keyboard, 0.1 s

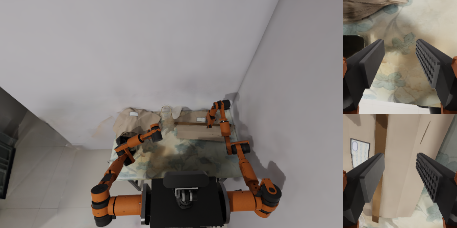R 264 1194 709, 0 99 15, 10 15 -98, 41. L -178 1160 564, -17 96 20, 99 17 -1, 41. Camera 1338, -2 82 57, 100 3 0

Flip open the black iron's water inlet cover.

R> d6 r4 s13 k1 q2 z2 L> a2 s1 j4 z2
